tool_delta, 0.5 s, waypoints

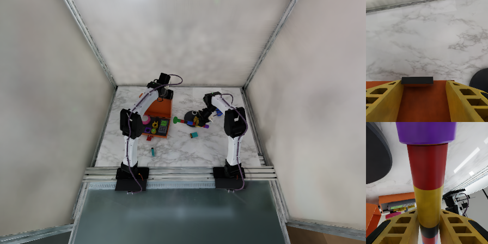R 109 866 480, -58 72 -38, 29 -26 -92, 21. L -101 794 677, 10 84 53, 99 -1 -17, 51. Camera 969, 2 87 50, 100 -2 0

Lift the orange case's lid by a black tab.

R500500500500500501479 L492516455485500511501
